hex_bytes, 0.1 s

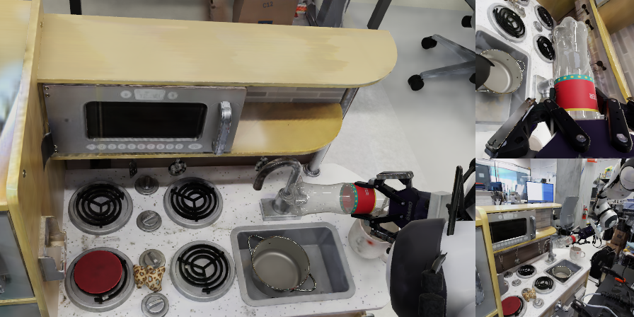R 377 754 558, -78 45 43, -8 -76 65, 54. Camera 949, 14 76 63, 98 -18 0

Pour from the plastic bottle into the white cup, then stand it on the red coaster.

7F77F97FB7F180E830D5F
